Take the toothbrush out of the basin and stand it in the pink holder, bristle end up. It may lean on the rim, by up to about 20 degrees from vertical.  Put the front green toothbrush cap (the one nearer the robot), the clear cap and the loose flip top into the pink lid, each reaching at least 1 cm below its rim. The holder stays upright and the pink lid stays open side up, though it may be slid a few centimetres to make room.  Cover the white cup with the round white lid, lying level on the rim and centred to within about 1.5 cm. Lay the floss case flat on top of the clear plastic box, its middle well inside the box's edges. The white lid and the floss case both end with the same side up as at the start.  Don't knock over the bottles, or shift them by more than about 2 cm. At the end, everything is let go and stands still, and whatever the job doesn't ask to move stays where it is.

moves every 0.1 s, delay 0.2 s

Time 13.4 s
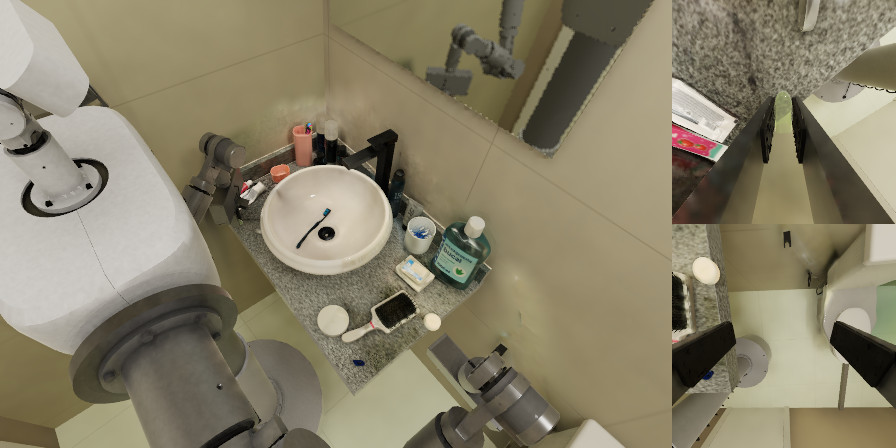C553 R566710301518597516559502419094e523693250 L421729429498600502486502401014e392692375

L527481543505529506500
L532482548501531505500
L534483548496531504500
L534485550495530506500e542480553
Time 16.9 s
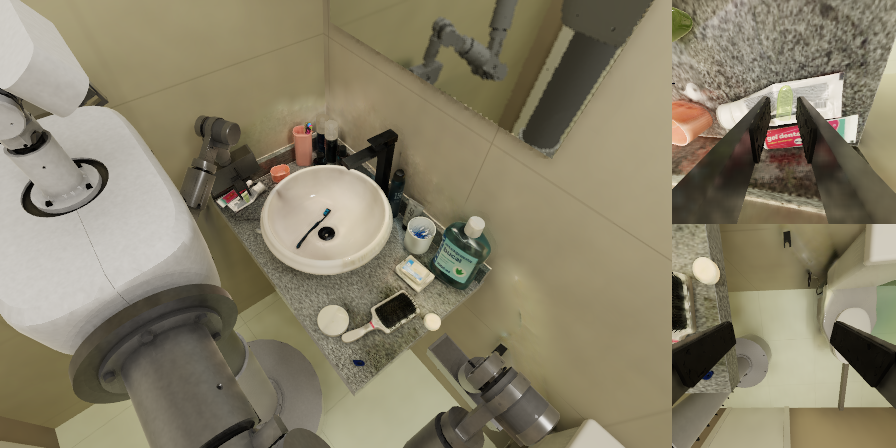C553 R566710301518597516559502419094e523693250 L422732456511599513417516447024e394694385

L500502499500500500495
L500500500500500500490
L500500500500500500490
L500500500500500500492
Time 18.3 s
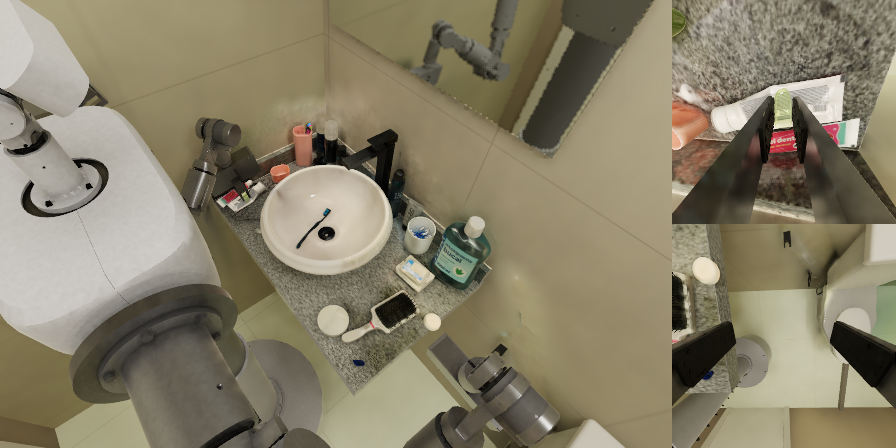C553 R566710301518597516559502419094e523693250 L422730456511599513417516447015e397693386

L528479525502504510500e537488536
L537484533501506517500e542483544
L541486537502505521500
L539487538503503522500
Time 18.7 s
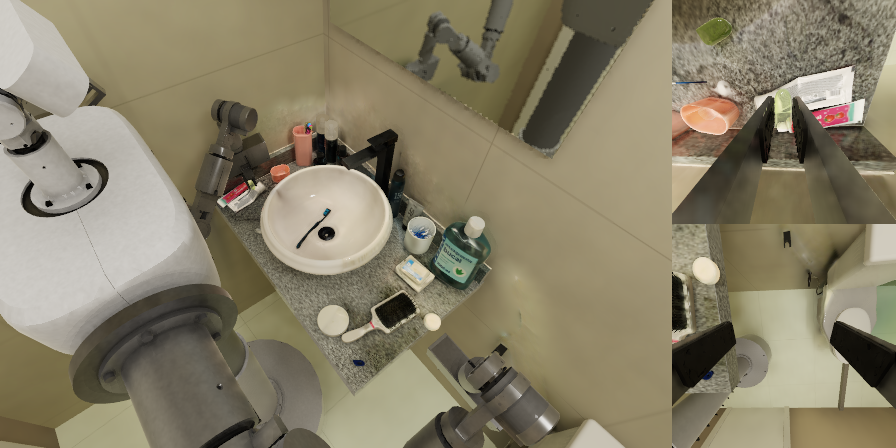C553 R566710301518597516559502419094e523693250 L433722464497599513412504453015e410688398

L535490536504501519500
L531493535506499516500e526475538
L516504522504500510500e509489525
L502513512501500504500
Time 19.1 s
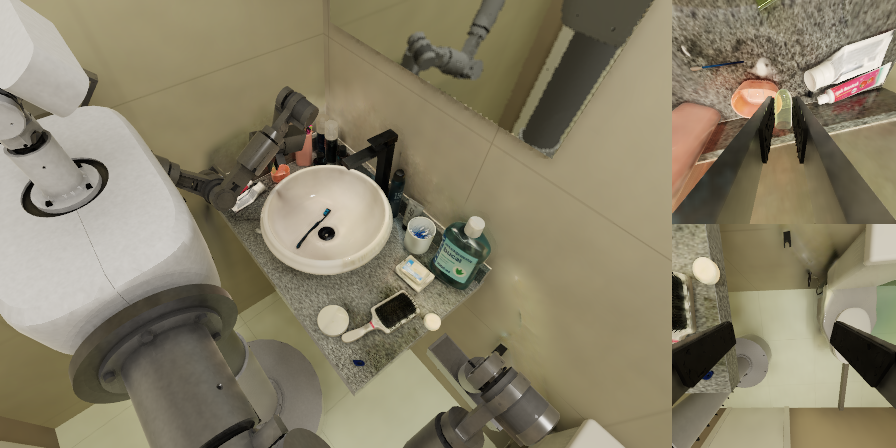C553 R566710301518597516559502419094e523693250 L447719479469593518414480453015e423679414

L498510504
L499503501
hold
hold
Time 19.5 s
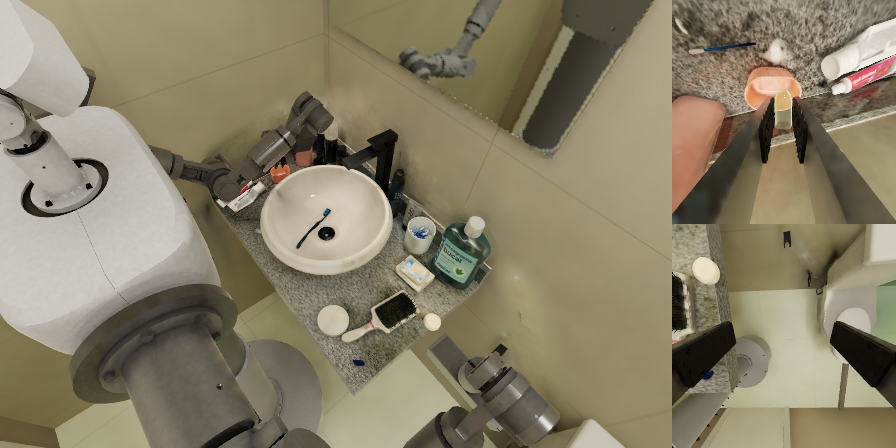C553 R566710301518597516559502419094e523693250 L448722482466592519414478453015e424678418

L498505501504501501500
L497509503507502503500
L496510502505502503500
L497509502
L497508502
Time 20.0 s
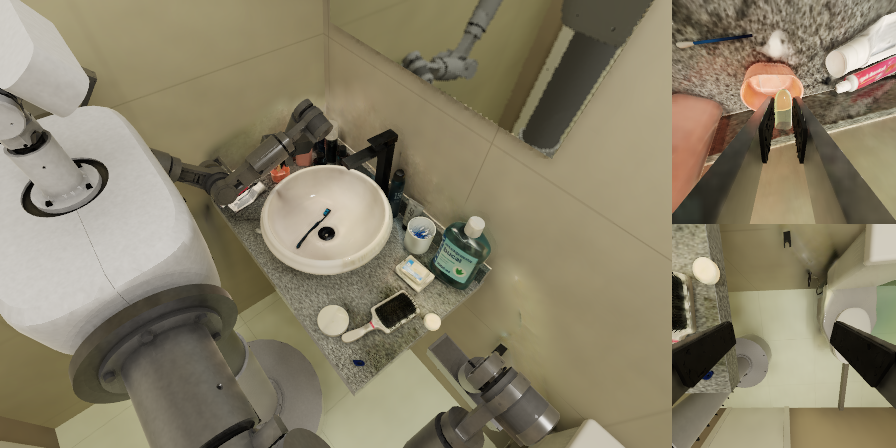C553 R566710301518597516559502419094e523693250 L447724483464590526414479453015e422680417

L497508501e492505505
L498505501500500500514e494504505
L499501501500500500505
hold
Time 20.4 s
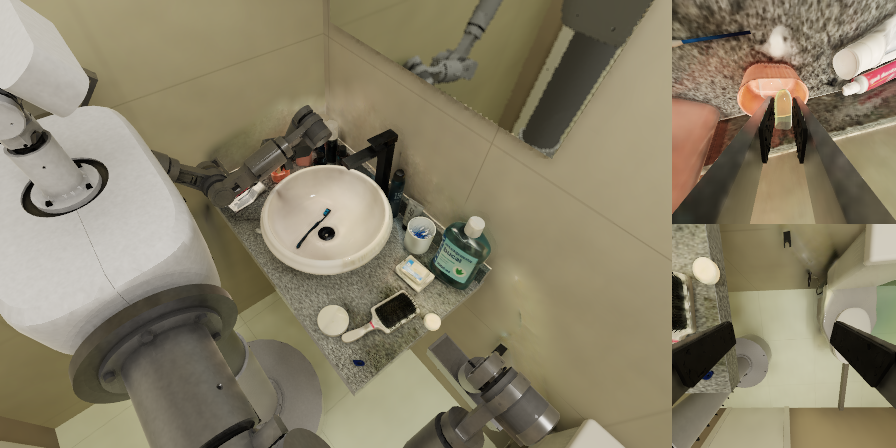C553 R566710301518597516559502419094e523693250 L447727483464590527414479454023e420681417

hold
hold
hold
hold
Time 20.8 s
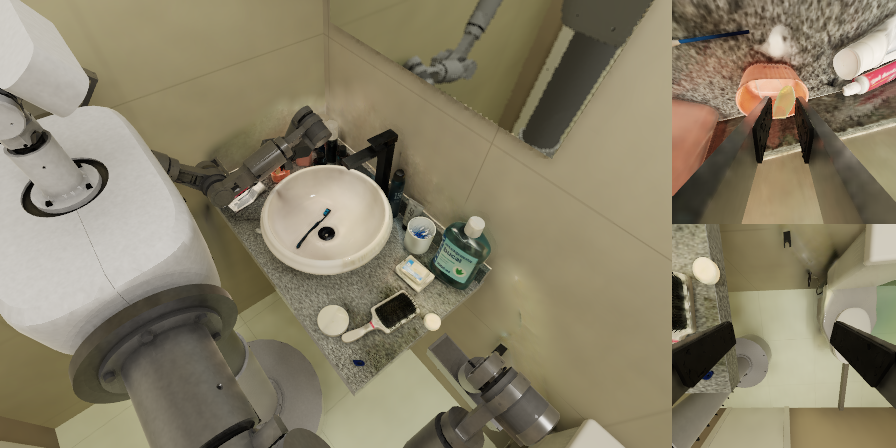C553 R566710301518597516559502419094e523693250 L447727483464590527414479454021e420681417

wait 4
L504489497
L507477494
L511472491500494498500
L513472487501488497500
L516469481501479495500
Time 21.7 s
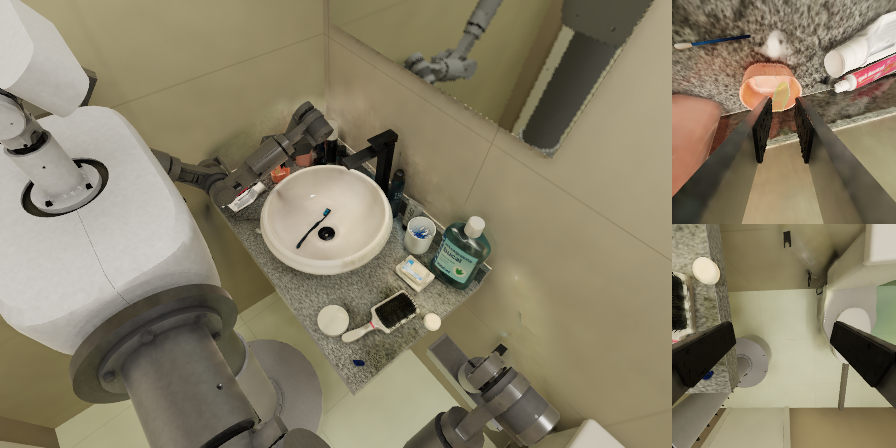C553 R566710301518597516559502419094e523693250 L448722482464590526415479452021e423679417

L518466476500471493500e526474505
L520465473500468492500e525473504
L520466472501468492500
L521469467502468492500
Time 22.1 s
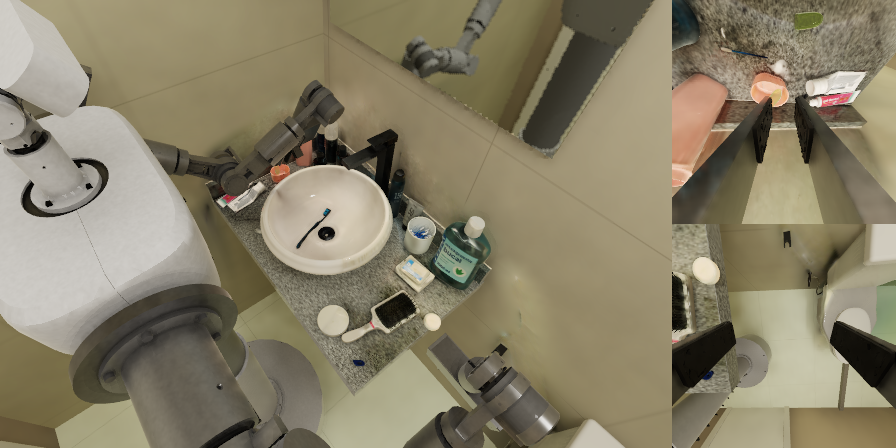C553 R566710301518597516559502419094e523693250 L454708473464592514436486424021e432670417

L523472462502469492500
L524480455503469491506
L525487451504469491506e508492467
L523497455503469491500e502499470
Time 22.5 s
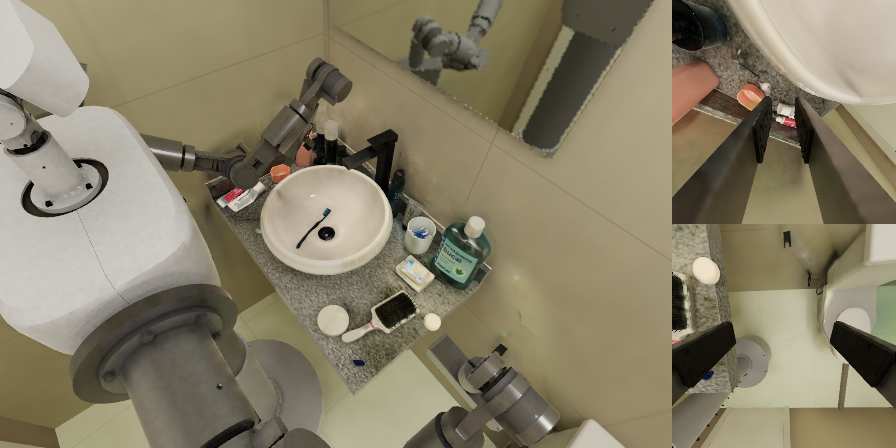C553 R566710301518597516559502419094e523693250 L465695456473596501485496401024e441661410

L522503462503469491500
L520508467503469491500
L519512470503470491500
L518515473502470490500
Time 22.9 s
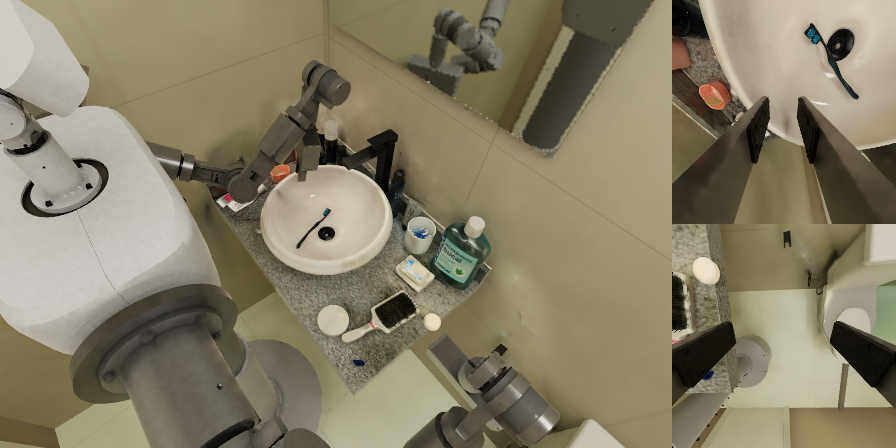C553 R566710301518597516559502419094e523693250 L474695440487599496534501406026e441662400

L518516475502470490500
L518518476502471491500
L517519477502472491500
L512521486501484495500
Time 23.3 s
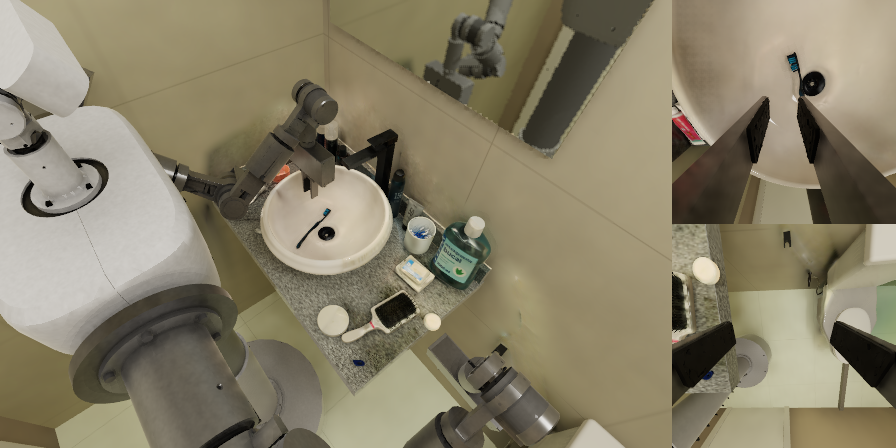C553 R566710301518597516559502419094e523693250 L481701430501600497569497427026e435668395

L508522494500495498500
L504513498
L500504499
hold
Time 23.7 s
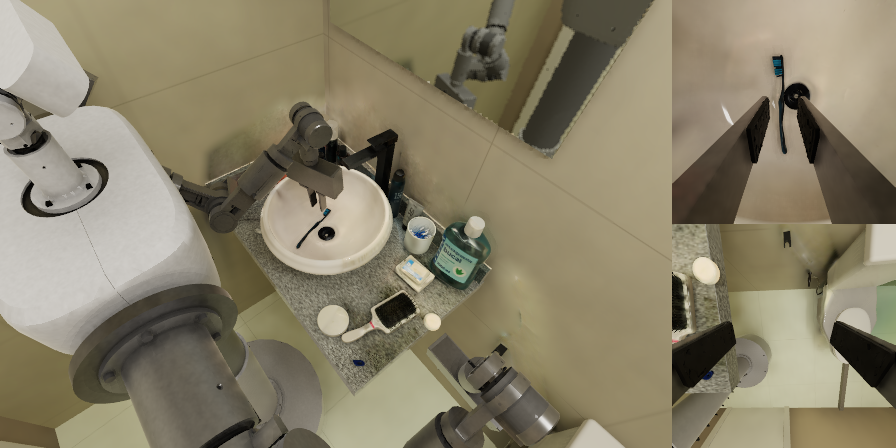C553 R566710301518597516559502419094e523693250 L486710425508600499582493443026e430674390

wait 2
L502514498499502503500
L504529497497504505500
L506533502493502503500
L508531508489500501500
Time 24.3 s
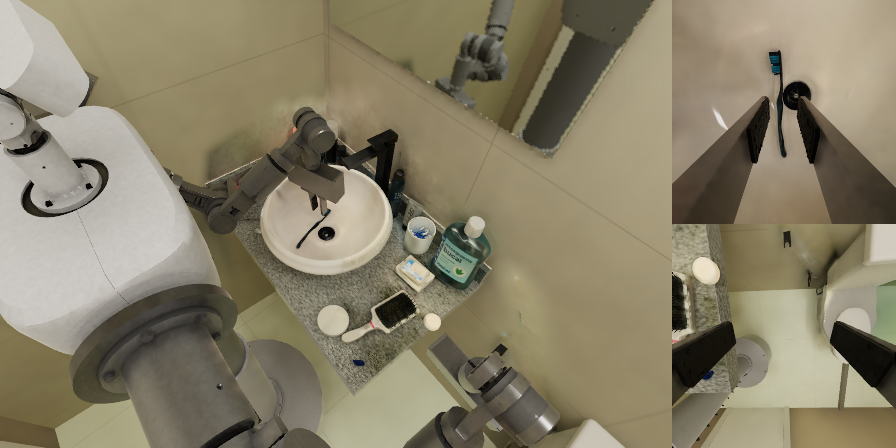C553 R566710301518597516559502419094e523693250 L487715424504600497581495441026e430674391

L507522509489498501500e512487506
L505513508490497501500e515484506
L503509504491499502500
L502509502493501503500
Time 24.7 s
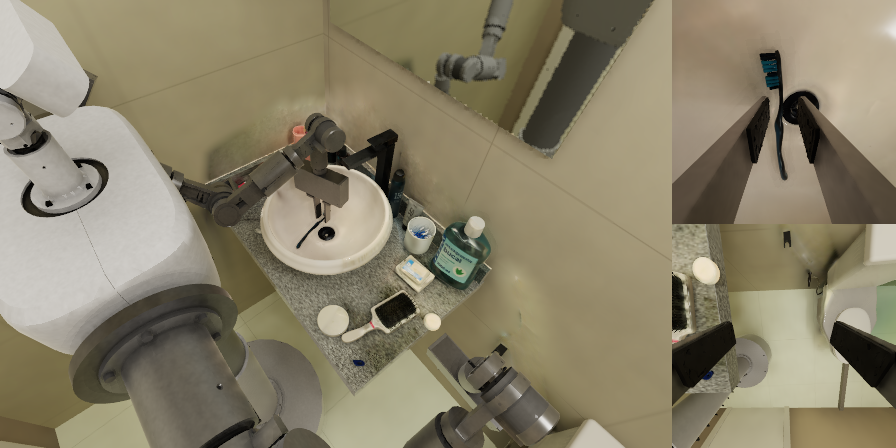C553 R566710301518597516559502419094e523693250 L489725427503599483582488443026e431672394

L501506501497501502495
L501501501500500501495e505494497
L500500500500500500492e504494494
L501500499500500500492
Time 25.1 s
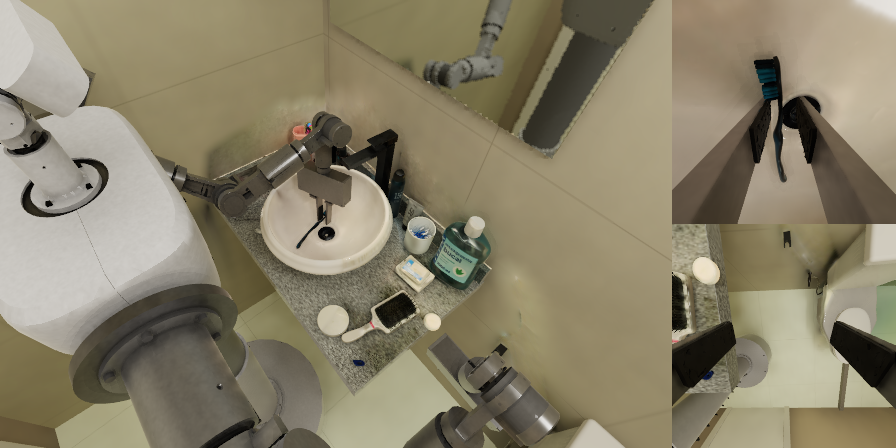C553 R566710301518597516559502419094e523693250 L489728428499597476582487444022e434669398

L500500500500500500492
L500500500500500500493
L500500500500500500495
L500500500500500500495
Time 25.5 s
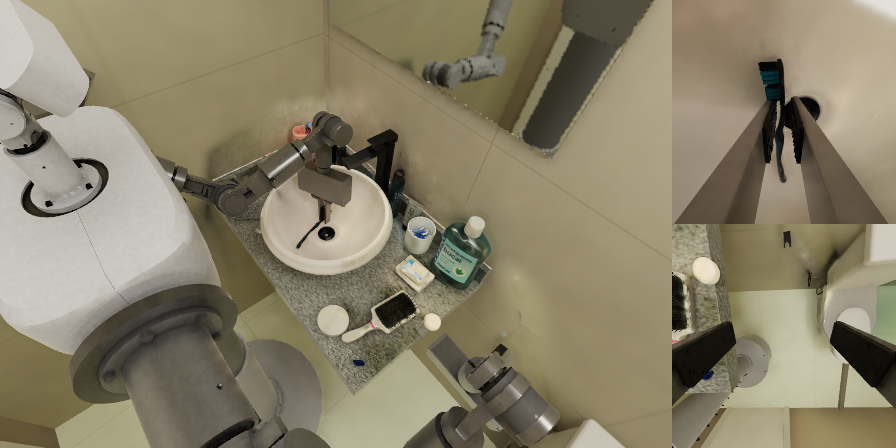C553 R566710301518597516559502419094e523693250 L490728427499597476582487444009e435668397

L500500500500500500495
L500500501500500500495
L500500501500500500495
L500500500500500500495
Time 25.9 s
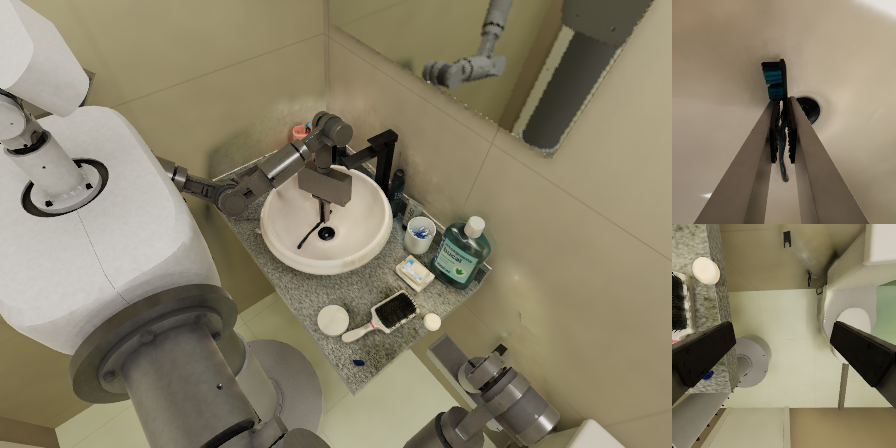C553 R566710301518597516559502419094e523693250 L490728427499597476582487444006e435668397

L500500500500500500506
hold
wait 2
L497487501506498496500
L494475502511496491500
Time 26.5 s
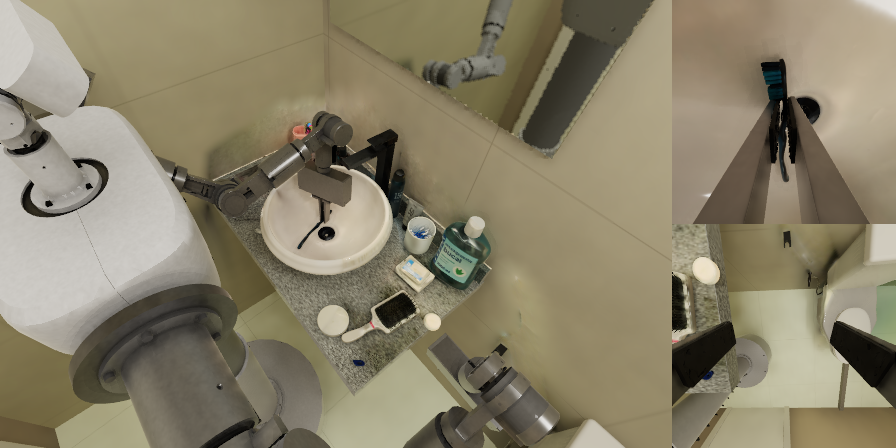C553 R566710301518597516559502419094e523693250 L490728427499597476582487444006e434669395

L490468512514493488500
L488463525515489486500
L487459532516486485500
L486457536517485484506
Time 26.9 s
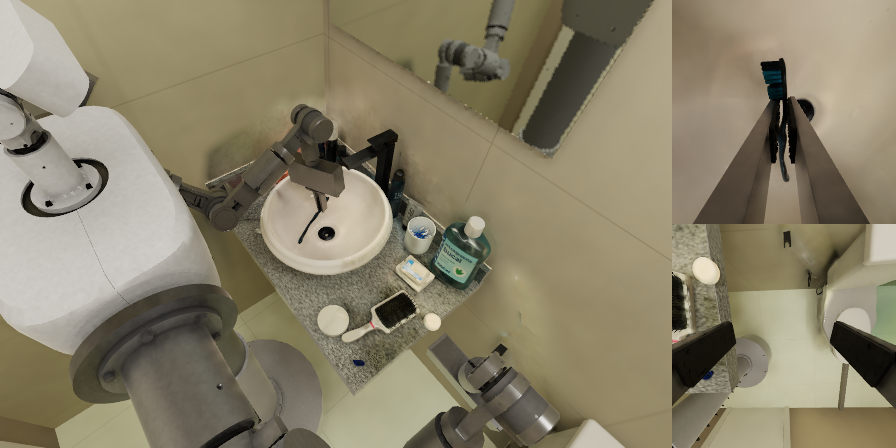C553 R566710301518597516559502419094e523693250 L487714434518598497585483451003e428675390

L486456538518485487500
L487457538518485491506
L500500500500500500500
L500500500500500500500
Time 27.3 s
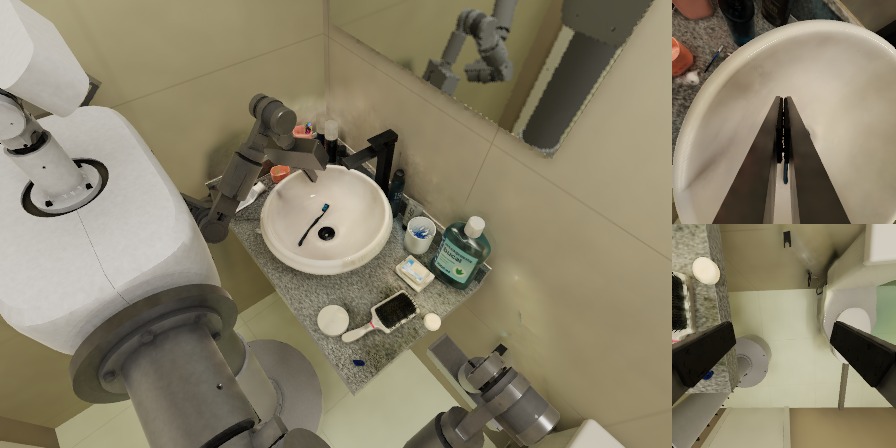C553 R566710301518597516559502419094e523693250 L481696450533590528591477465000e423678386

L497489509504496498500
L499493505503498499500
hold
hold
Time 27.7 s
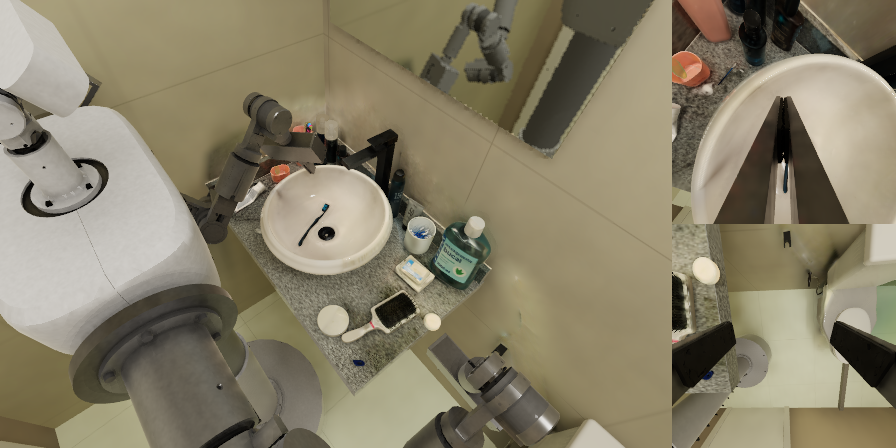C553 R566710301518597516559502419094e523693250 L481696450533590528591477466000e423679386

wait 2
L501506488496503505514
L502511476493506511508
L505515466490509516510e516489514
L507519460487511519510
L509517469489510516515
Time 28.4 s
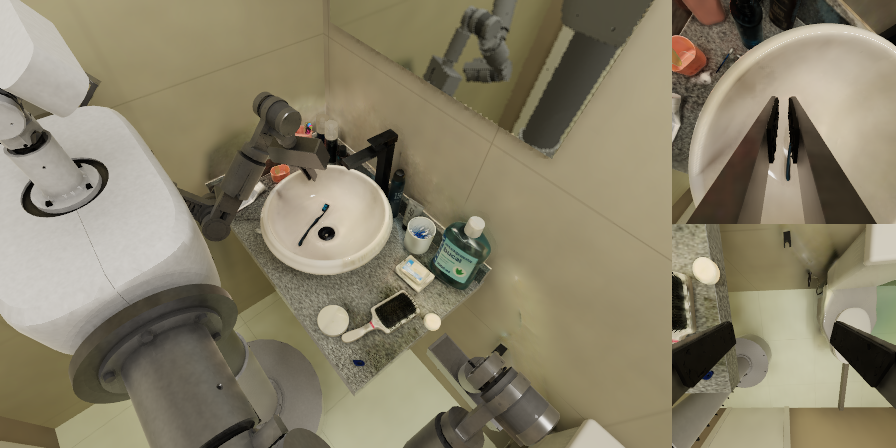C553 R566710301518597516559502419094e523693250 L482700441521596517591487460015e426676388

L509515479492509512511
L507515485496505507500
L506515490499502502500
L503509495
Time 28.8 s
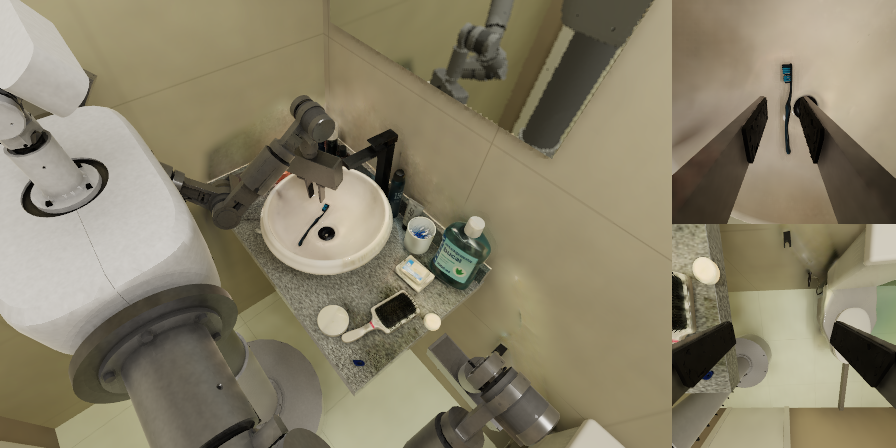C553 R566710301518597516559502419094e523693250 L485707431504600503587499450030e431672392

L500502498
hold
hold
hold
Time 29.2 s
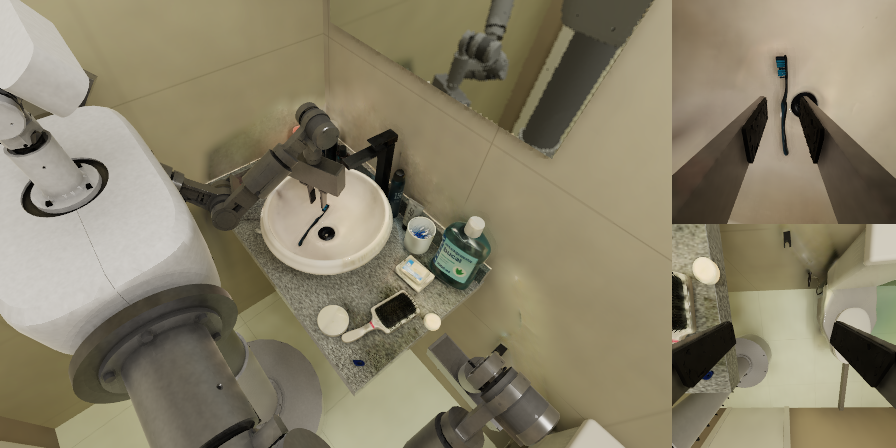C553 R566710301518597516559502419094e523693250 L485710429503600503586499450030e431673392

L501514498
L501528496499500499500
L502534499495500501500
L505534504493500503500
L506523507493500504500e512488505
L505513507493500504500e517483505
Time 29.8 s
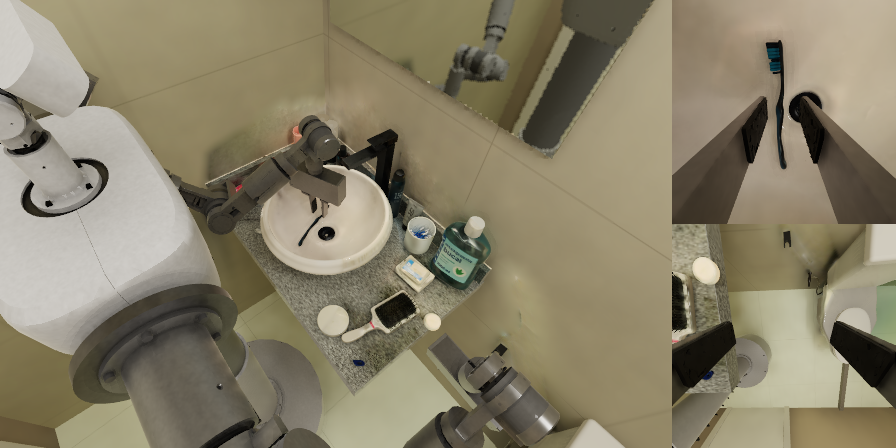C553 R566710301518597516559502419094e523693250 L486721428503600499586497449030e429675391

L504509503494500503500
L502510502496500502500
L500506501498500501493
L500501501499500500493e503495497
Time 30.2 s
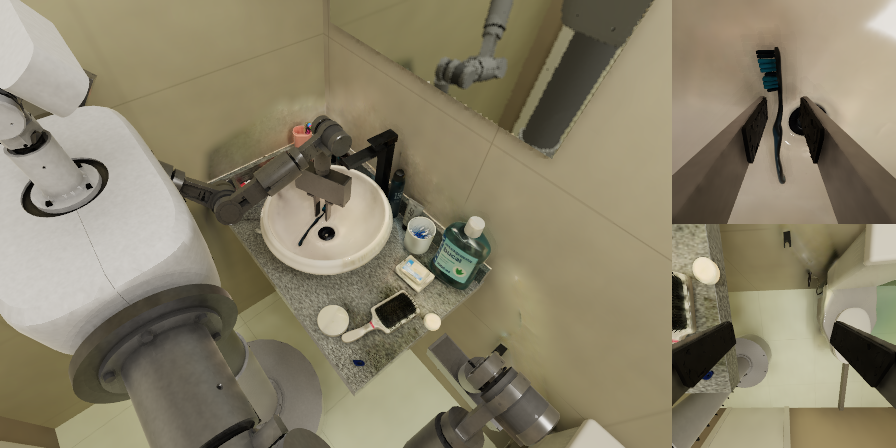C553 R566710301518597516559502419094e523693250 L488728430497599489586497449030e433671394

L500500500500500500486e503496495
L500500500500500500486
L500500500500500500490
L500500501500500500492
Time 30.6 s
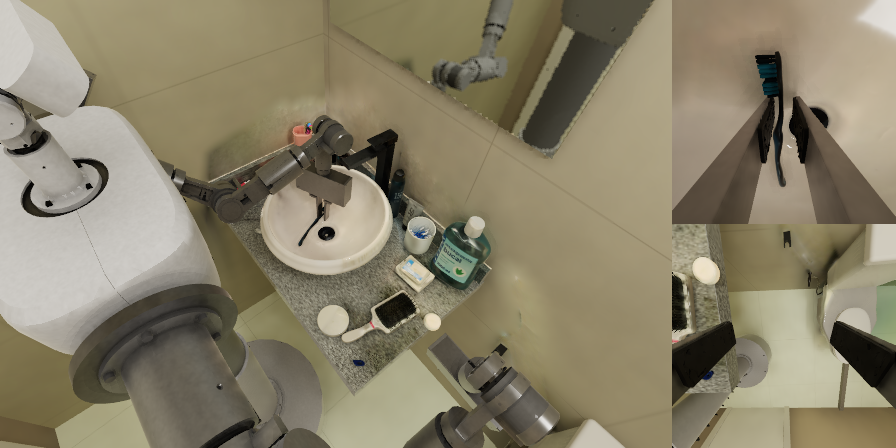C553 R566710301518597516559502419094e523693250 L488728431497599488586497450012e434670394

L500500500500500500494
L500500500500500500495
L500500500500500500495
L500500500500500500495
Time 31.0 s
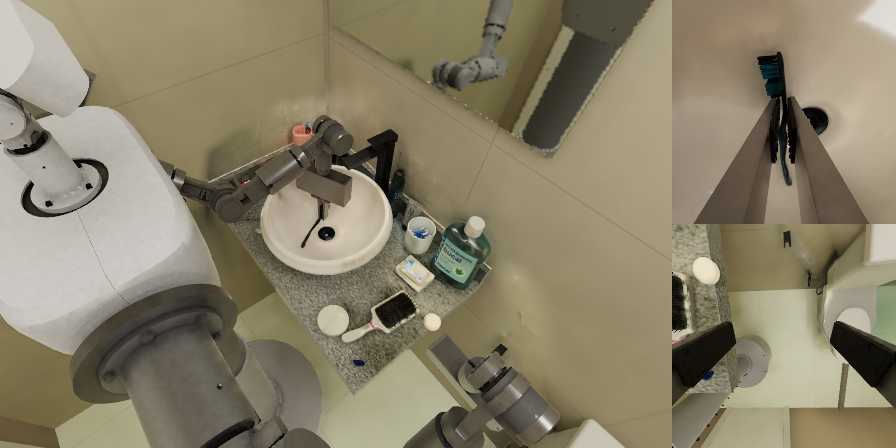C553 R566710301518597516559502419094e523693250 L488728430497599488586497450006e433670394

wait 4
L500488499505506501494
L500476498510513502494
L495467506513507495494
L489463516513499488494
L482460524513493482494
L480456530514488478494
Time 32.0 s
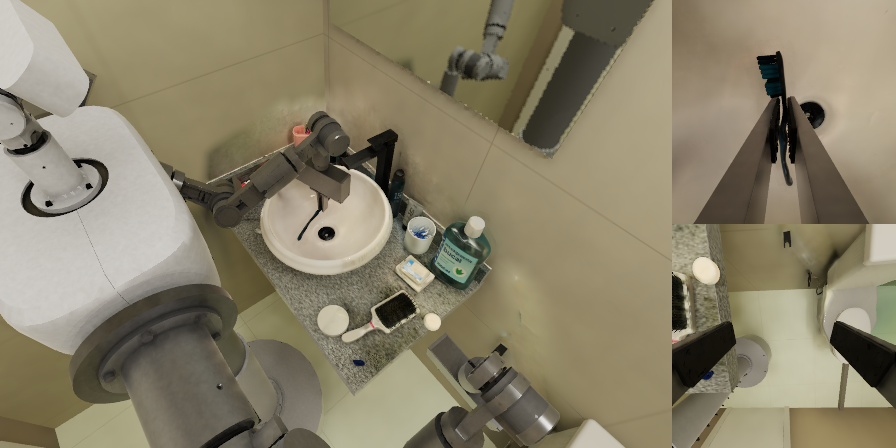C553 R566710301518597516559502419094e523693250 L487715434505600506582500442006e430673391

L480455534515486480494
L482455535516485484494
L486455538517484489494e491511518
L488456540517483493494e497508530
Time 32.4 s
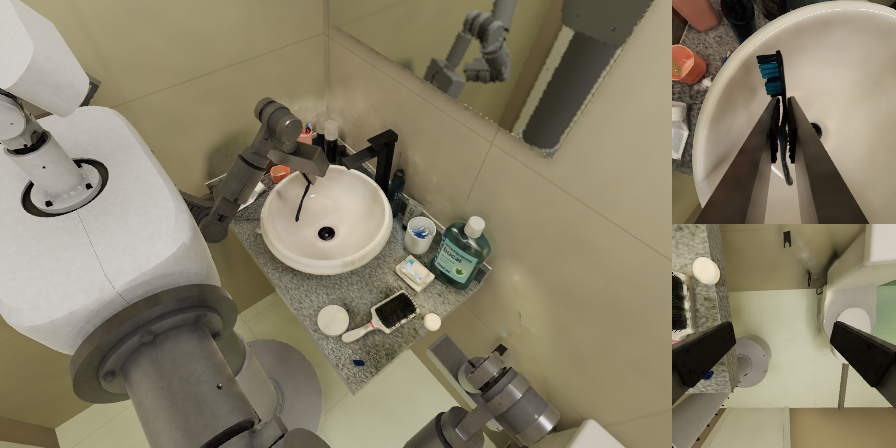C553 R566710301518597516559502419094e523693250 L479695448528591531589486457006e423679389

L491455544518481498494
L493456545519479502494
L494457547520479504494e516489542
L493459548521479505494e514489549
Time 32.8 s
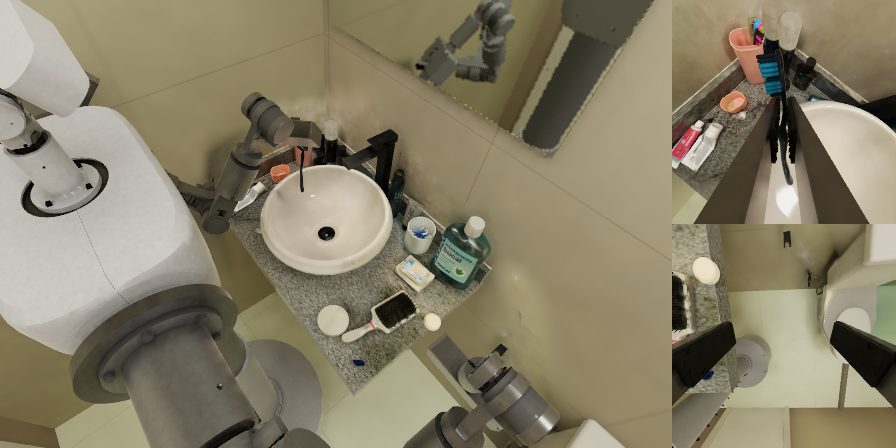C553 R566710301518597516559502419094e523693250 L475678466518578560598491482006e424680399

L490463553523481506494
L489468554525484507494
L487477556528488508494
L485484557530491509494e473513543
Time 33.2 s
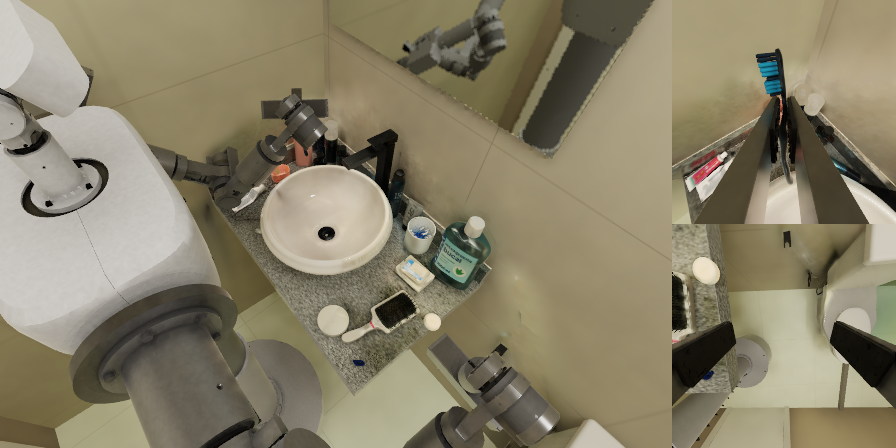C553 R566710301518597516559502419094e523693250 L471662487492553584600501508006e425678416

L487495545523494508494e474512534
L490503533516496506494
L495512518507498503494
L497518509
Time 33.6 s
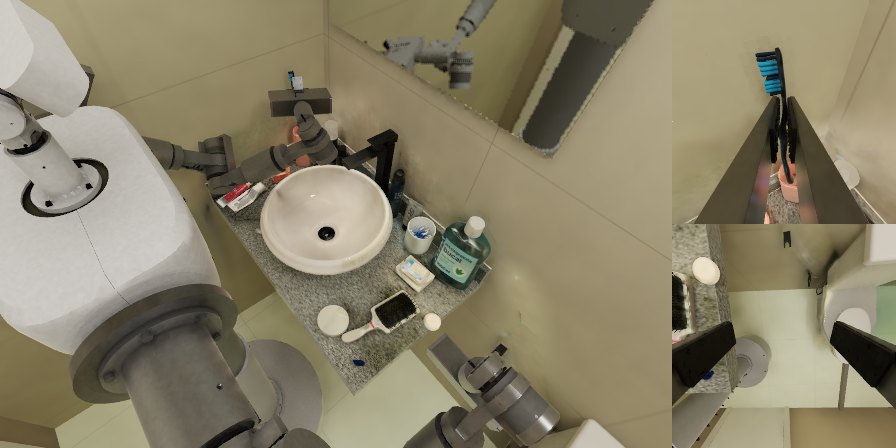C553 R566710301518597516559502419094e523693250 L466659506480520596598506519006e418682428

L500511503
L500503501
hold
hold
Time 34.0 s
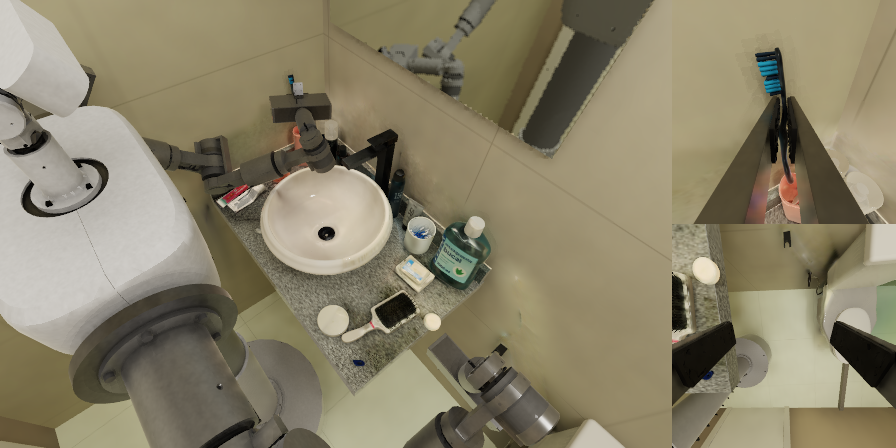C553 R566710301518597516559502419094e523693250 L465664509478519596598508520006e414684429

hold
L500508500499500500494
L500515500497500501494
L501520500
L501523499
L500529499499500500494
